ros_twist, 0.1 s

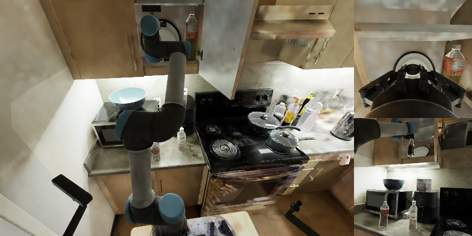R 723 -15 885, 99 -14 -4, -14 -99 0, 35. Camera -300 23 935, 80 -13 -58, -16 -99 0

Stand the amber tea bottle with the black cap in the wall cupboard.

twist: {linear: {x: 0.048, y: -0.003, z: -0.025}, angular: {x: 0.00, y: 0.00, z: 0.00}}
gripper: {position: 0.000}
